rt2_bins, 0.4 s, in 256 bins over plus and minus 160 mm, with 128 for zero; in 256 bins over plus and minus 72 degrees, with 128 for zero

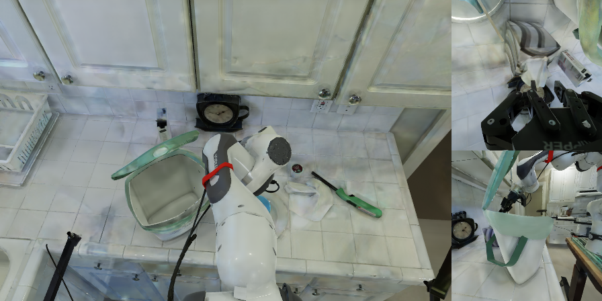R 709 129 224, 49 42 -77, -22 91 35, 39. Camera 62 32 1136, 57 10 -81, 18 -98 0

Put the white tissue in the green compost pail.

0 128 128 128 128 128 128 143
